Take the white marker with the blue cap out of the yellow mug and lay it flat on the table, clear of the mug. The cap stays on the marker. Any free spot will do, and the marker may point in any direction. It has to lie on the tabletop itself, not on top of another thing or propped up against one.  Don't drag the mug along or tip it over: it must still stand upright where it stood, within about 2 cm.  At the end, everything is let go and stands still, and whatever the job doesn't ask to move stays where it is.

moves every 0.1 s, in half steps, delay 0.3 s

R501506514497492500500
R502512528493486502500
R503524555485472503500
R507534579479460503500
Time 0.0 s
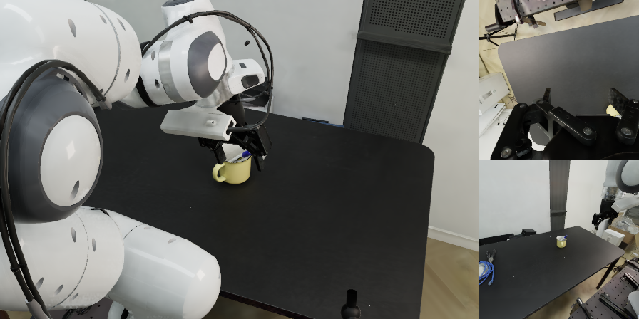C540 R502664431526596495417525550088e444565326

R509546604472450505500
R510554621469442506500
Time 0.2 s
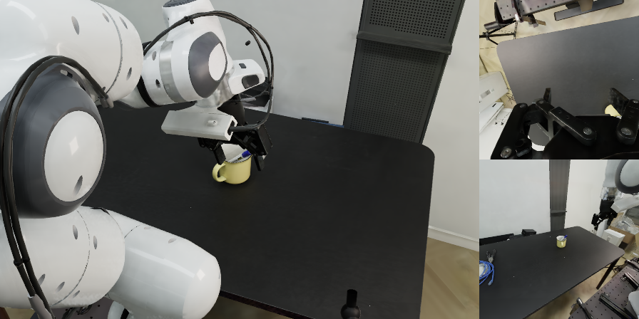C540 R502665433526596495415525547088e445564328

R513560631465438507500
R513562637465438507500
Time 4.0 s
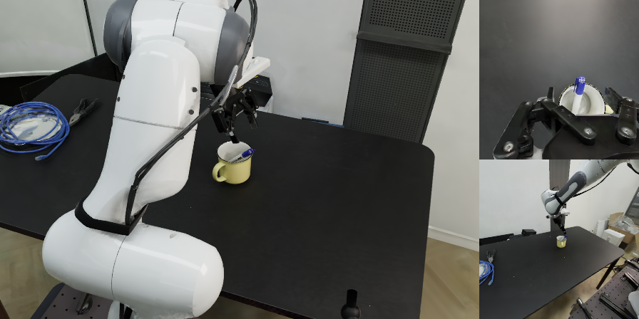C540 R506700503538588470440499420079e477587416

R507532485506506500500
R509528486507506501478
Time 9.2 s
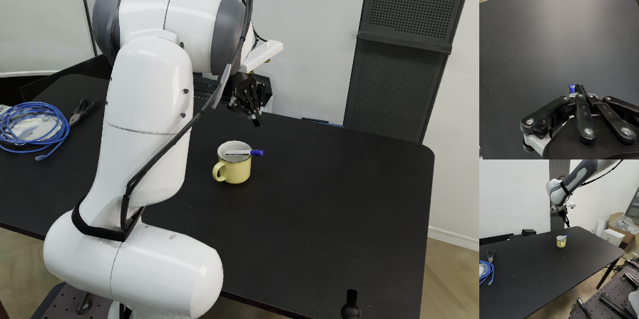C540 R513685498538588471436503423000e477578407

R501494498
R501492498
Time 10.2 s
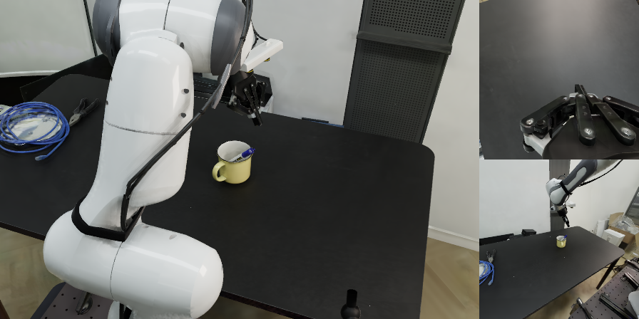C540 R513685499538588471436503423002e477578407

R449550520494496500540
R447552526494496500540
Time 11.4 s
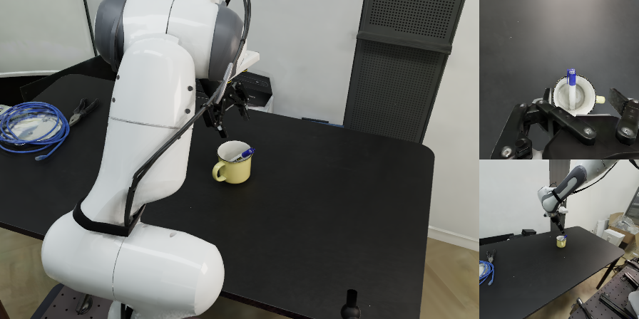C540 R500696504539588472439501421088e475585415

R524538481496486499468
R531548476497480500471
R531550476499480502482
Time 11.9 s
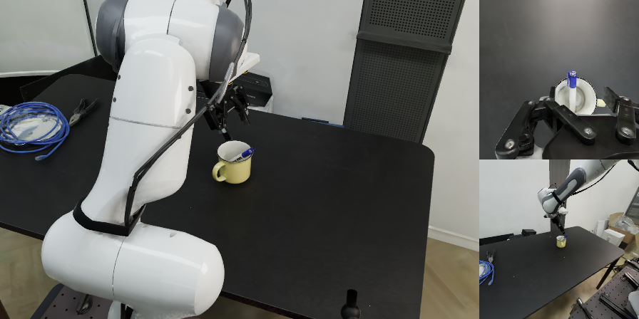C540 R502698503541587471441500419069e475586415

R518524481500488503486
R513520485500492503486
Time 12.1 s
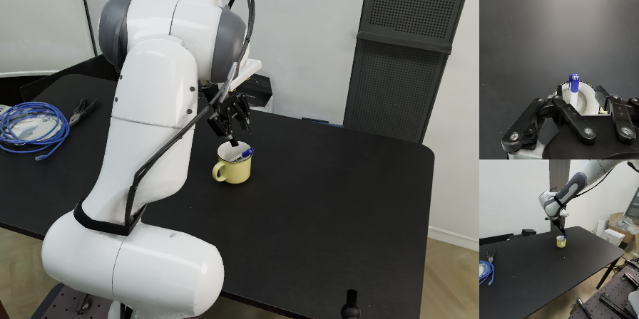C540 R504702502542586472445500417055e476586415

R512518486502494504489
R512520489503494503500
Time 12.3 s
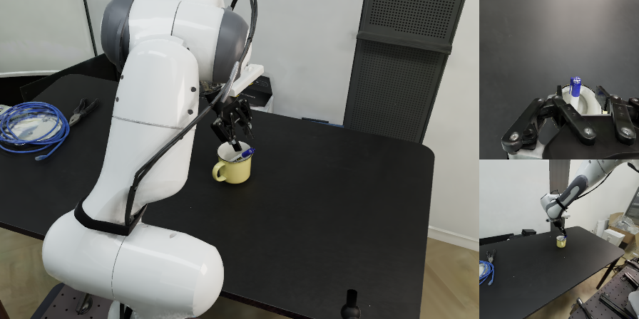C540 R505705501543586472447499415054e477586415

R515520489503494503500
R515522489503494503500
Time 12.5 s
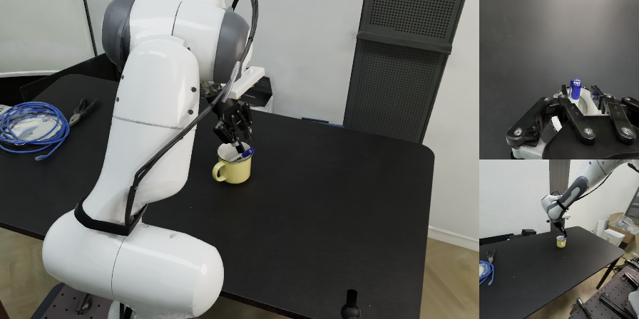C540 R506706500543586472448499415042e477586415

R512518489
R508512491
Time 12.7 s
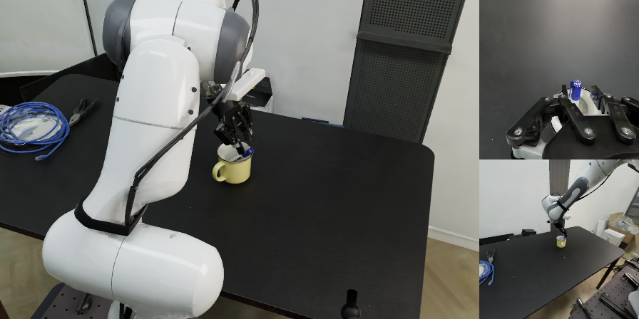C540 R507707500543586473448499415041e477586415

R506506492
R504504493
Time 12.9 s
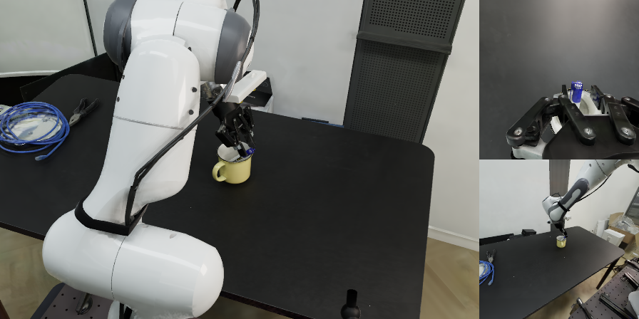C540 R507708500543586473448499414041e478586415

R504504493
R504502493
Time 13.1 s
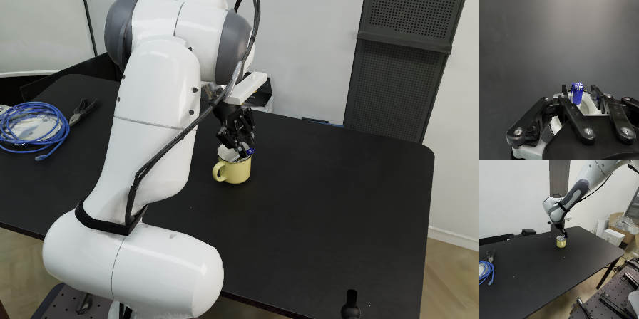C540 R508709499543586473449499414041e478586415

R504498493
R502492494
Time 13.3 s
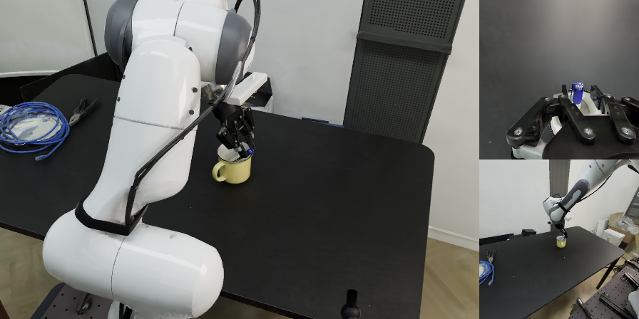C540 R508709499543587474449499414041e478586415

R501490496
R500490497
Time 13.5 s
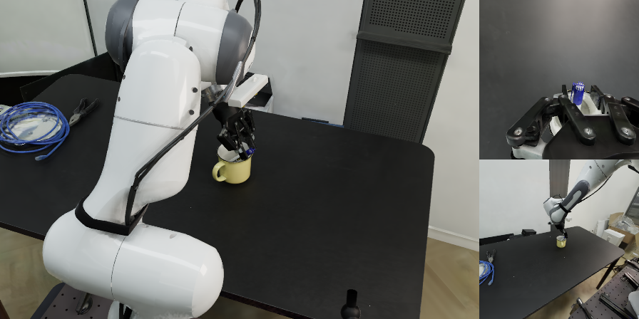C540 R508710499542587475449499414041e478586415

R498494499
hold
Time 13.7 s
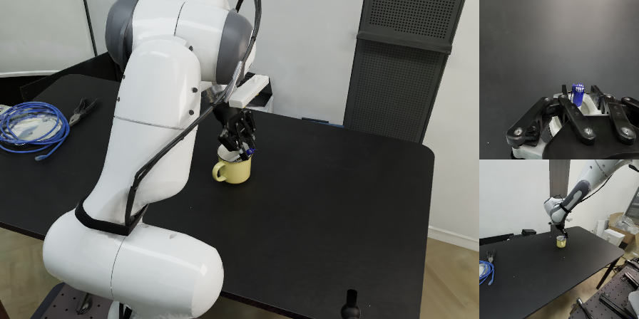C540 R508710499542587475450499413041e478586415

hold
R499504502
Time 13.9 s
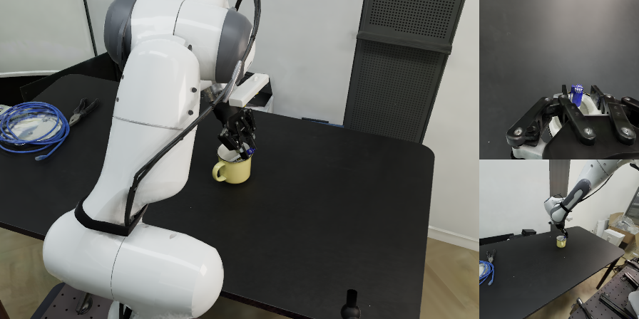C540 R508709499543587475450500413041e478585414

R499504502
R499504502
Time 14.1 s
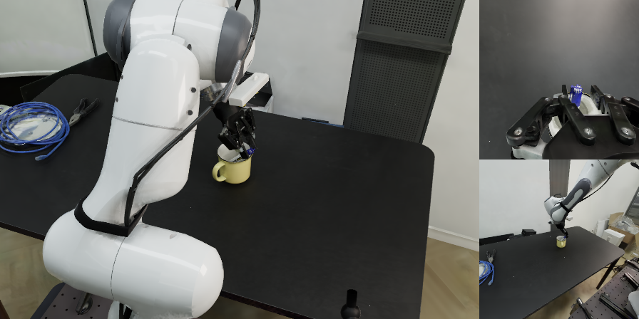C540 R508709498543587475450500413041e478585414

R499504502
R499504502
R499504502
R499504502
R499506507500502500494
R499508510500502500494
R499508510500502500461
R499508510500502500465
R501506511500502500468
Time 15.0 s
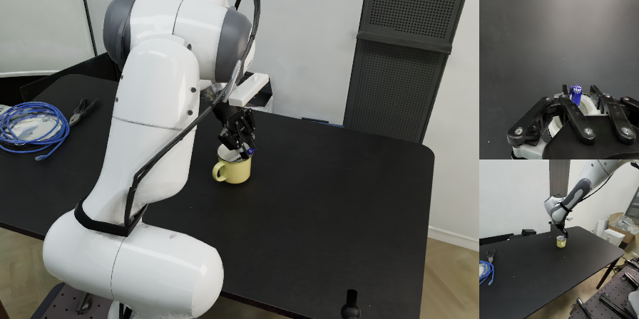C540 R508709498543587475450500413037e478585414

R501504511500502500479
R501504511500502500482
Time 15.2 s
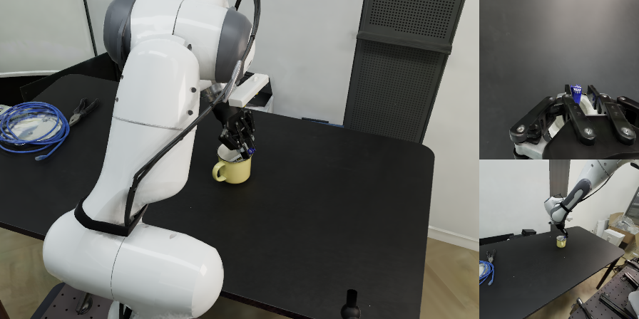C540 R508709498543587475450499413026e478585414

R498504509500502500482
R498504506500502500482
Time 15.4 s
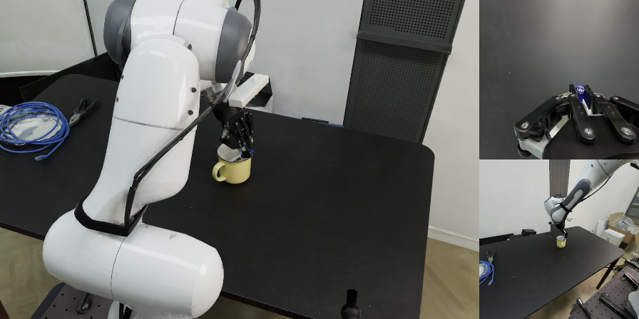C540 R508709498543587475450499413017e478585414

R496504502
R497504500
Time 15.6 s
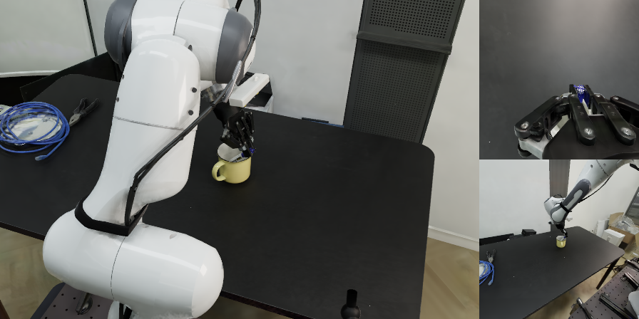C540 R509709499543587475450500413017e478586415

R497504497
R497504497
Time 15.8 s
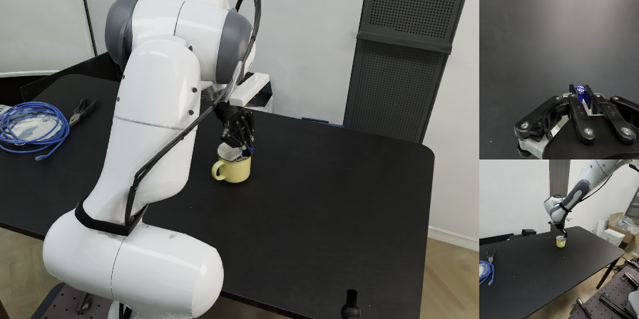C540 R509709500543587475450500413017e478586415

R497504497
R497504497
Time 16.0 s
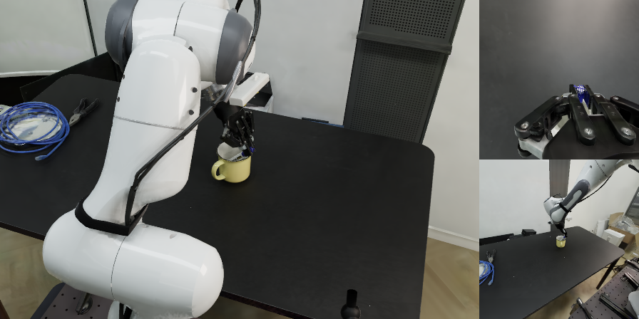C540 R509709500543587475450500413017e478586415

R497504497
R497502497
R497502497
R497502497
R497502497
R497502497
R497502497
R497502497
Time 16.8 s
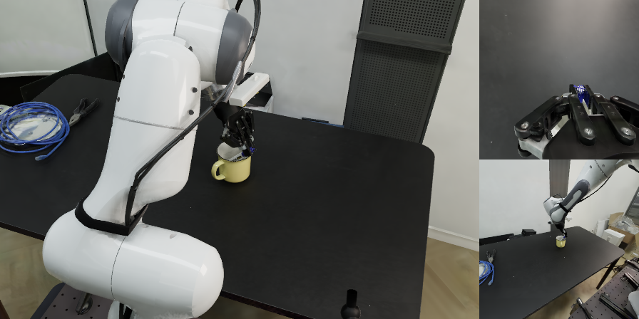C540 R509709500543587475449500414017e478586415

R497502497
R497502497
R497502497
R502492494
R508484491
R517456486
R525428479
R531382476
R533342473497496500490
R529358475498494499490
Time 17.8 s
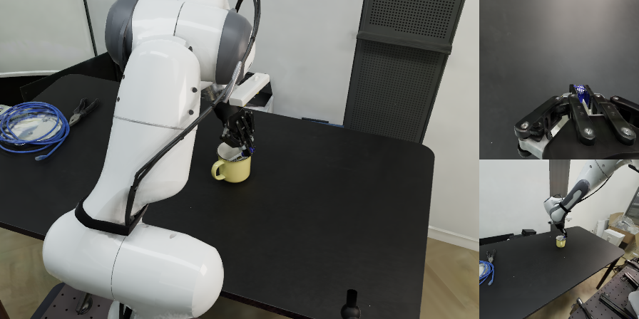C540 R509709500542587475448500414017e478586415

R519372477498494499490
R514390478498494499490
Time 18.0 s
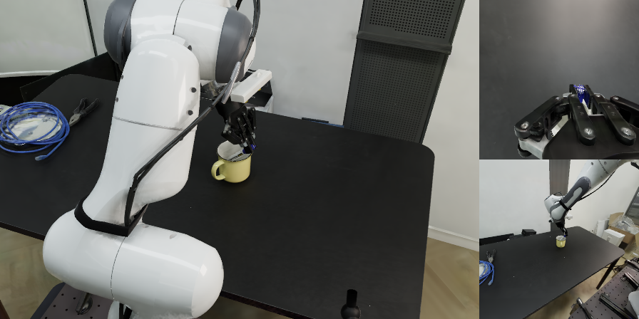C540 R510705499541587474447499415017e478584413

R511424478497494500490
R512444479497494500490
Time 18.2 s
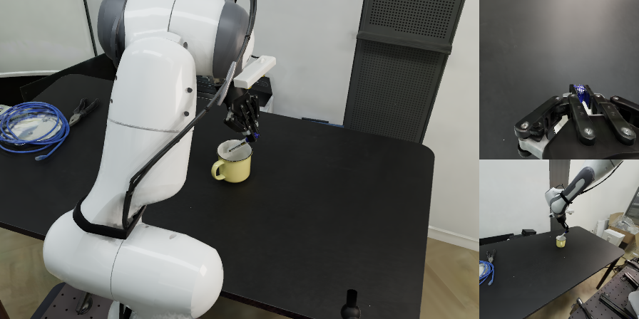C540 R511695499541587474447500415017e477580410

R514460480498494499490
R515468482498494499490
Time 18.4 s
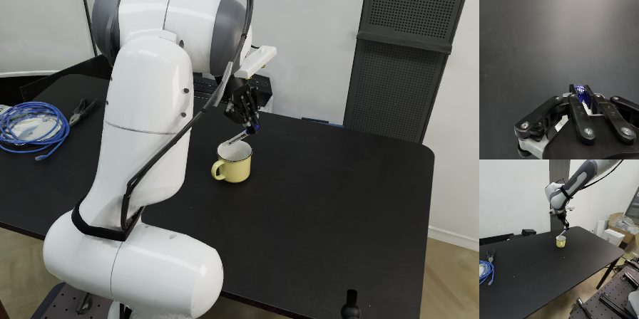C540 R511689499541588474447500415017e476578408

R515468482498494499490
R515468482498494499490
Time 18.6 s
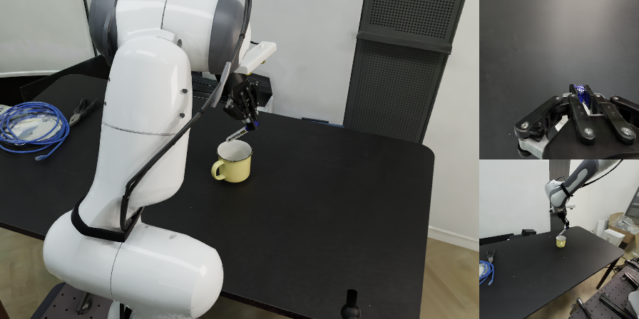C540 R511687498541588475448500415017e476577407

R514470483
R510476485
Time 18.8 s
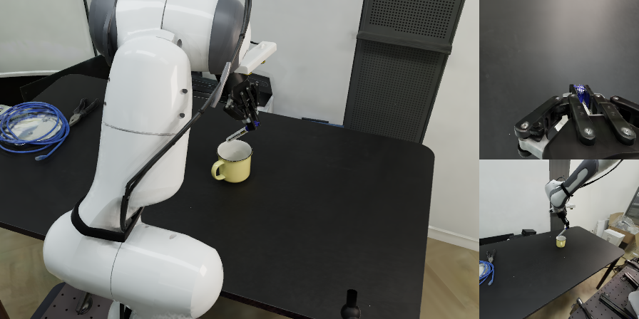C540 R511687498541588474448499415017e476577406

R505486491
R501494496
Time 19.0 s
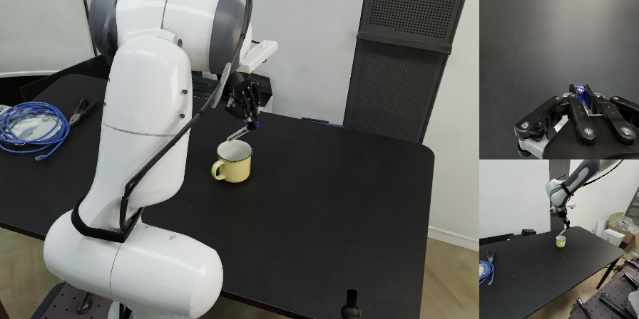C540 R512686498541588475449499414017e476576405

hold
R503504503
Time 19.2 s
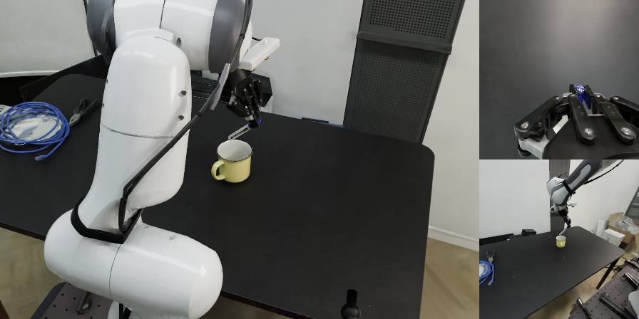C540 R513684496541588475449499414017e476575404

R503504505
R503504505
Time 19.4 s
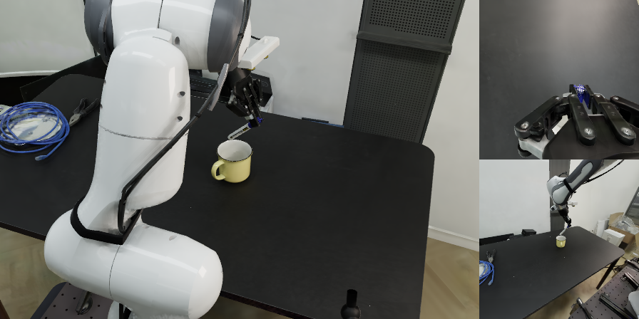C540 R512683496541588475450499414017e476574403

R502504507
R502504507
